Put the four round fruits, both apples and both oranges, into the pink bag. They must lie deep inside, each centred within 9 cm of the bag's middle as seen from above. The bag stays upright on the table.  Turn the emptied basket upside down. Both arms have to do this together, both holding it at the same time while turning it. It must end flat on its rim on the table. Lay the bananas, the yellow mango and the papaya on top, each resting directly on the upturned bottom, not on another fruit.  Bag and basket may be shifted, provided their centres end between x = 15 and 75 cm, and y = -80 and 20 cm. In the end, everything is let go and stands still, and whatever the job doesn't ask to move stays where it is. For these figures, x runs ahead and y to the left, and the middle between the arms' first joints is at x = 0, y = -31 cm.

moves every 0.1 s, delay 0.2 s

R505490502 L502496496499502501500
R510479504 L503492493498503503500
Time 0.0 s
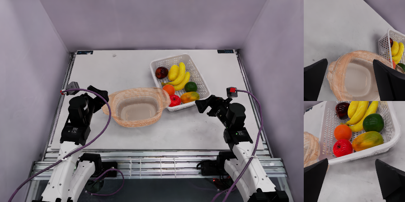C559 R554695367468525591584552515084 L433681370497532595580444522084

R502468512500499497500 L507492491497507506500
R491457521501497493500 L510489491497510508500
R481459524500495490500 L512489493497512509500
R475472526499497487491 L515491492497514510495
R475483527498500485491 L516493492496515511495
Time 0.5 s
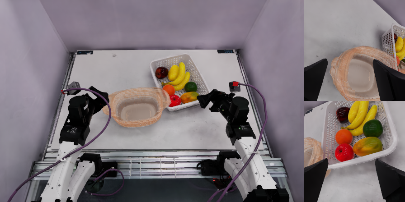C559 R554688371468528590585551515084 L433682368498537593583449522084

R471488528498501483493 L517495492496516511500
R481488524501502486500 L513495494497513509500
R482487525502503486494 L513495494498513509500
R480489526502503485494 L514494494498513509500
R471489530501502484500 L516493494498515510500
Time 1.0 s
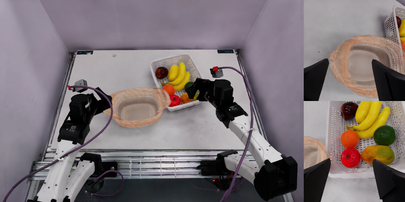C559 R542686380467540586590539517074 L438683365507543590590459513080

R476489525502501486500 L513492496499513508500
R478491525502502486494 L512494495498513508495
R478492525502502485494 L513494494498514508495
R469491529501501484500 L516493493498516509500
R475492523502501487500 L514493495499514507500
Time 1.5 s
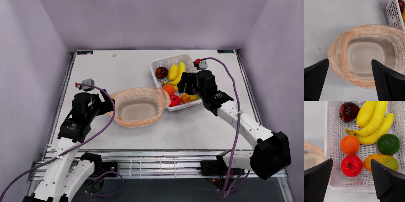C559 R531687388473547584595525517066 L441684363514549586595469503077

R477494522501501486494 L514494494499514507500
R477494522501501485494 L514494494499514508500
R469492528500500484500 L516493493499516508500
R474494522501500486500 L514492495500514507500
R476497520500500486495 L513493495500514507500
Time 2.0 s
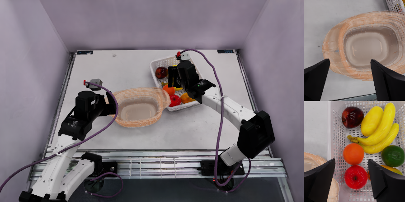C559 R519688398479553582598510518058 L446686360521555581597478490076

R477498519499500484495 L514494495500514507500
R470496525500500483500 L516494494500516508500
R475497519500500486500 L513493495500514506500
R478503517499500485494 L513493495500514506494
R479503517498500484494 L513493495500515506494
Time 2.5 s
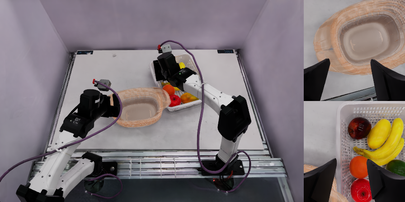C559 R506689408485557581598496521054 L450687358527560575596486476076

R472500524499500483495 L516494494500517507495
R477502517499500485500 L514492494501514505500
R483513512497500484500 L516494493500517507500
R488521511496500484500 L519495492500520508500
R493513510498500488500 L516494494500517507500
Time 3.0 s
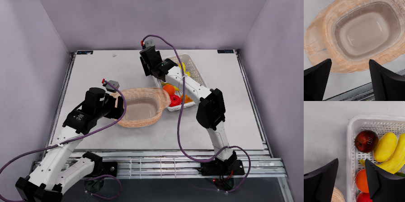C559 R494692418492561579596484523048 L454689356532565568592494462070

R499509503499500491500 L518496492500519507495
R505502495499500493500 L518497491499521508495
R503491496502501496500 L522496489499525509494
R502490497503501497500 L524497489499527510500
R501490497503501497500 L523498488499528510500
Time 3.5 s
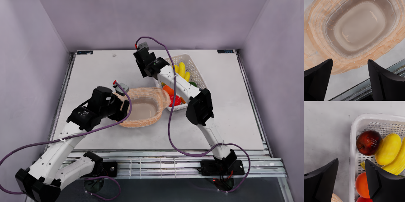C559 R491699421497565576594476524048 L459691353538571559583502444065

R500490498503500498500 L523499487499528509500
R500491498 L523498488499528509495
R501491500 L523499487499529508495
R501491501 L523499487499529508495
R501492501 L522499487500529507500
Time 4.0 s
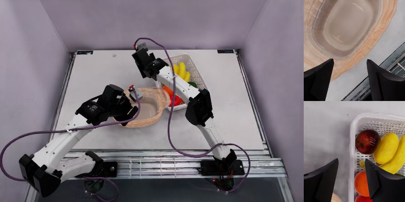C559 R491699420499564577593472524048 L466693349543579544562509422060

R501492500 L517497490500522504500
R500492500 L515496491500520503500
R500493500 L514495492500518502500
R500495500 L515495492499518502500
R500498501 L515496491499516502500
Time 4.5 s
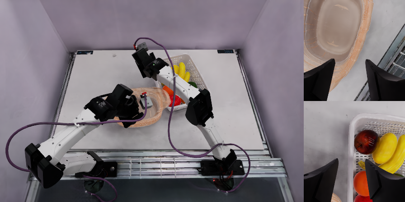C559 R492698420500564577593472524048 L471696346545584531538513408057

L513496492499515501495
L512495492499514501495
L512495492499514501500
L512494493499513500500
L509495493499510499500
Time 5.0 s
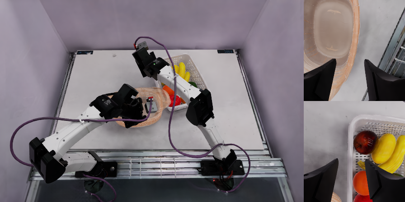C559 R492696420499563578593472523048 L474697344545586523523514404053

L507494495499507498500
L506493495499505498500
L505493495499504498500
L505493495499504498500
L505493496499504498500
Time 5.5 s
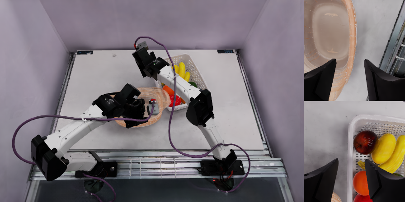C559 R492696420499563578593472523048 L476697343545587520516514402053

L505494497499503498500
L504496498
L502499498
hold
hold
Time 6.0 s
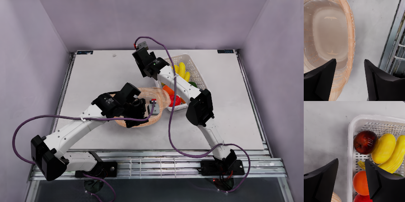C559 R492696420499563578593472523048 L477695343547586518513513402053

hold
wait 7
R502510499 L497510501
R504519498 L495520502500501500500
R507531497 L494532502
R509530497 L494540502500503500500
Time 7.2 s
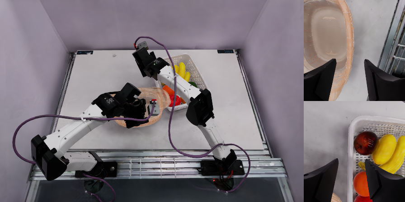C559 R492698420499563577593473524048 L477696342547586517513513402053

R507520501503500503500 L496536505
R504513505505500504500 L499530508503501497500
R503507508506499505500 L501524508503501496500
R504507507505499504500 L502521508503501496500
R504506504504499503500 L501517507502500497500
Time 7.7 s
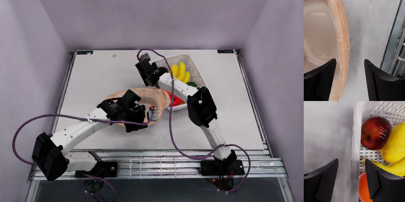C559 R495715418501567575592471525048 L475709342545588514510511401053

R502502504504499502500 L501515506
R501499504504499502500 L501512505
R501497504503499502500 L500510504
R501498502 L499509502
R501498501 L497508501
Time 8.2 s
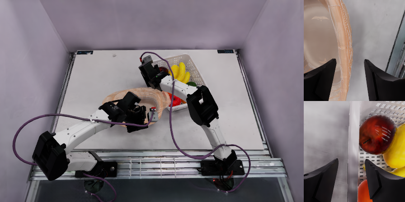C559 R497721420499564577593473523048 L476713344548586516510513401053

R501498499500499499460 L497507500500500500460
R502498499500499499460 L496508500499500500460
R502498499500499499464 L496508500499500500460
R501500499499500499489 L496507500499499500486
R501501498499500499489 L498504499500500500493
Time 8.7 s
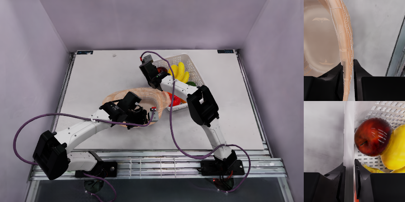C559 R497720421499563578594473523011 L476714344548586516510513401011

R501501498499500499489 L498504498
R501500498 L498504497
R501500498 L498503497
R501496498 L498502497
R501492498 L498500497
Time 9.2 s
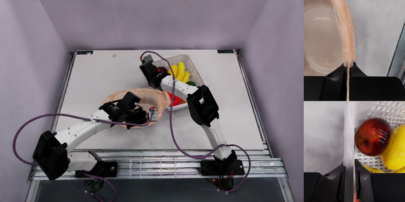C559 R497720421499563578593473523011 L476714345549586517510514401004

R501489498 L498499497
R500486499 L498498496
R500483500 L498497496
R499480501 L498496496
R499478503503501501490 L498495496
R499479504504501501490 L498495496
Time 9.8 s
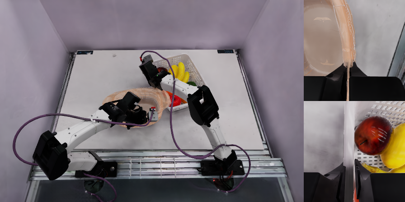C559 R497720420499566575593473525011 L476714345549586517510514401004

R499479505504501502490 L498495496
R499480505504501502490 L498495496
R499479505505501502490 L498495496
R499479505505501502490 L498495496
R499480505505501502490 L498495497
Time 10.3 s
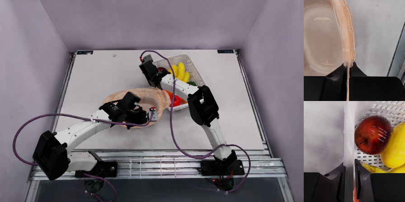C559 R497719419499567575593472526011 L476714345549586517510514401004

R499480505505501502490 L499496498
R499480505504501502490 L500497500
R499481505504501502490 L501498501
R499482505504501502490 L501499501
R499486504504501501490 L501499501
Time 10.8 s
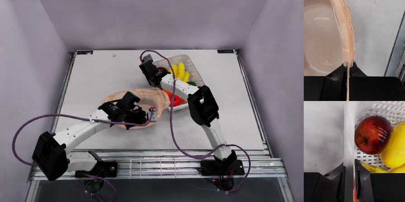C559 R497719420499567575593473526011 L475713344548586516510513401004

R500492503503501500490
R501498503
R501501502
R500502502
R500502501
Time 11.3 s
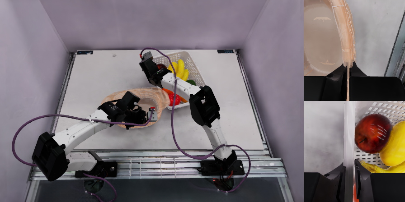C559 R497714420498564576593473525011 L475713344548586516510513401004

R500502501
R500502501
R499503500
R499503500
R499503500
R499503499
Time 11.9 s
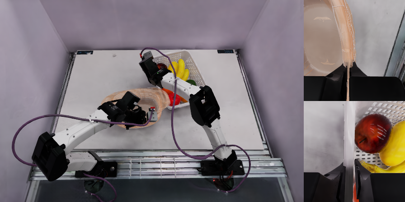C559 R497714421499563577593473523011 L475713344548586516510513401004

R499503499
R499504499
R499503499
R499503499
R498501496499497500490
R496498493499495500490
R493496488499490500490
R490494481498485500490
R487492474498479500490
R485491471499475501490
R484492469499472501490 L504500496
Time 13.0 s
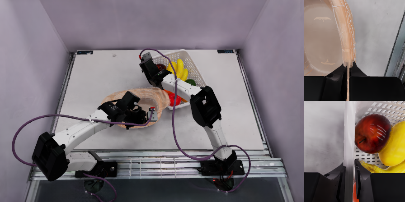C559 R496713419495563577591472529011 L475712344548586516510513401004

R483494469499470501490 L507500491
R482497469499468502490 L514500484499501501497
R481499466498467502490 L520499480500501501497
R481500466498467503490 L526499477501501501497
R482500468498468503490 L530498475502501500497
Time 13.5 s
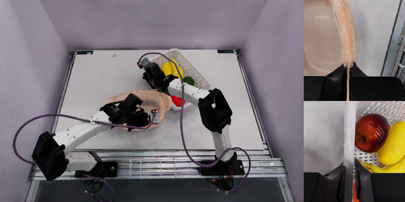C559 R494711409475563573580470553011 L479712340549586513507511401004

R484500475498474504490 L525498481
R485499477499473504490 L527496480501498499497
R487498476499472504490 L529495479501498499497
R490498481499477504490 L524495485
R491497480499476505490 L524495484501499498497
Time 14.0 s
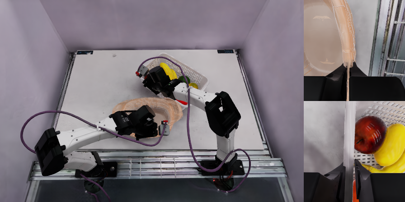C559 R492711399456565561560471574011 L488713329548587511501512401004

R491497479499474505490 L522495486
R493499476498470504490 L523496486501499498497
R494498475498468504490 L523498485
R493498476498468504490 L517498491
R494500475497469503490 L513498494
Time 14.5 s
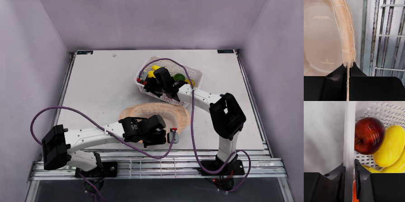C559 R490711393441565548540471587011 L497714321548587511499513401004

R493501476497471502490 L509497496
R492501478497474502490 L507497497
R486500481497476503490 L506497499
R481499485496479504490 L506497499
R479500490496483505490 L505497499
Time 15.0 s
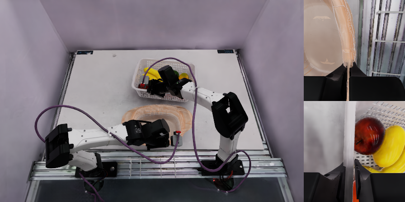C559 R491712389431566531515471595011 L499714319548587512500514401004

R480506494497487504490 L505497499
R485514494496490503490 L505497500
R489518493496492502490 L504497500
R489516493497493503490 L503498500
R490517493496494503490 L502498500
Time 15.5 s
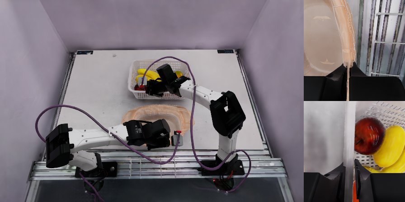C559 R487711388427565523505472596011 L500714319548587512501514401004

R490519493496494503490 L501498500
R490522493496494503490
R491524492495494503490
R492523491495494503517 L500499500500501500532
R492522489494494502517 L500499500500501500532
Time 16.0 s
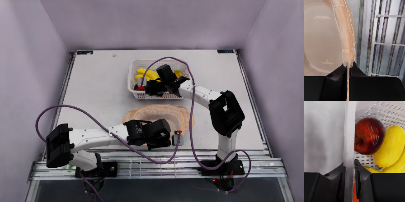C559 R487712389427564523504470595011 L501713319549586512501513401004

R493521488493494502516 L499500500500501500527
R496525486490495501500
R498526485489496500500
R499527485489496500500
R501528484488497499500
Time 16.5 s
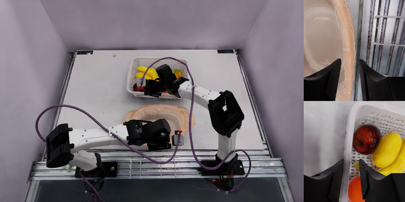C559 R485710390425561525503465594027 L501713319549586512501513401035

R502526484489497498500
R503518487491498499500
R502508491494499499500
R502506491494499499500
R502506492495500499500
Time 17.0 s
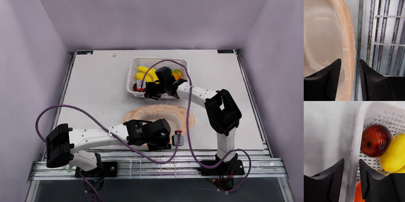C559 R484716388424562520500470595027 L501713319549586512501513401035

R503506493495500499500
R503506494496500498500
R503505495497500498500
R502504496
R502503498
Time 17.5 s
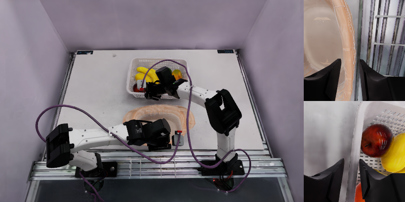C559 R484716387423562518500473596027 L501713319549586512500513401035

R501502499
hold
hold
hold
hold
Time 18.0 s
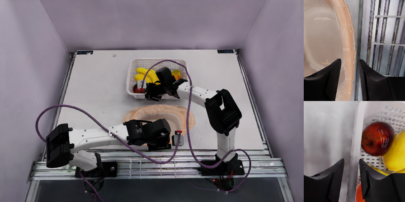C559 R485717386424563516500475597027 L501713319549586512500513401035

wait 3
R498490500 L502488499
R497479499 L504477498
R497459496 L501455499
R496438494501502501500 L499436501501498499500
R496434497501506503500 L487439507501493498500
R496432501502511505500 L473451512500489498500
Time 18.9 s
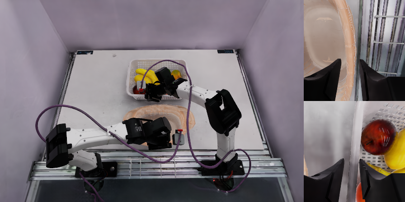C559 R485717384426566514499479598028 L502707319550586512500513401035

R498437504502515506500 L463465517499485500500
R498448508503513506500 L469476517499486501500
R499451513503514507505 L470480520500486500500
R500450518503515507505 L468483523501486499500
R500446520503517508500 L462483529501484498500
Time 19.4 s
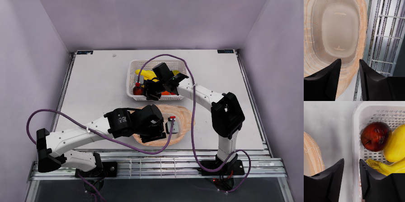C559 R485707380429569516508486599028 L495690322553583517510513401035

R500446520505515508500 L468486524501486498500
R502452524505515508500 L468493522500487498500
R504457527504516507500 L468499522499488498500
R505457532504518507500 L463502527499487498500
R505460531505516507500 L470502521499490499500
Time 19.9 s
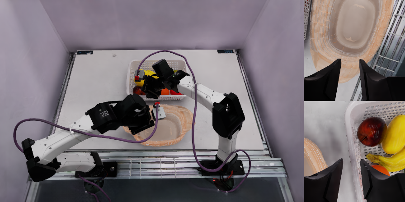C559 R486702382432570522523492597032 L484684332554579529529514405035

R506469532504516507505 L472501520499492498500
R507478533503517506505 L472503520499492498500
R507481535502518505500 L466505526498489497500
R504480534503515505500 L473504521499492497500
R504480534503516506500 L475502520500493496500
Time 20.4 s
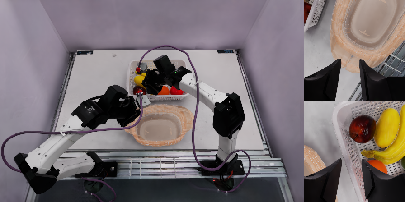C559 R487698387435570529538496592036 L470683342551577538546513412035

R505480534503516506500 L476502522500493496500
R505481535503518506500 L470501528501490495500
R503480533504515506500 L477500524501492496500
R504481534504516506506 L478500524501493495500
R505481535504517506506 L477500525501493494500
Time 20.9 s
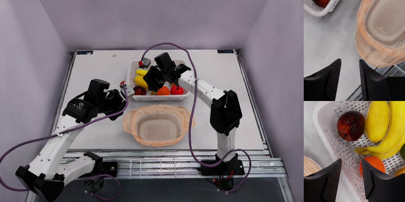C559 R490701393441572535553502585036 L457684351547575546561511421035

R506480537503518506500 L471501531501490494500
R505479534504516505500 L477503527501493495500
R506480534504516505500 L479503527501494495500
R507481534504517505500 L476502528501493494500
R508482536503518505500 L469502532501490494500
